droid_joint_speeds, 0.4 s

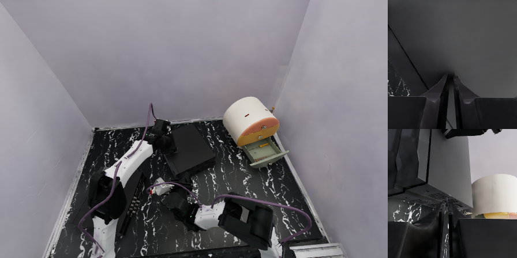R joints 62 113 51 47 56 -51, 338 2 107, 99 8 -15, 17 -42 89, 4. L joints -25 128 113 -40 2 -32, 483 50 108, 52 -27 -81, 2 -94 33, 7. Camera -48 -33 873, 65 -2 -76, -7 -100 -3

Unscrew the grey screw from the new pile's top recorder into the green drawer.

[-0.16, -0.27, -0.17, -0.30, -0.25, 0.08, 1.00, 0.01, -0.04, 0.09, -0.11, 0.00, 0.01, 0.92]
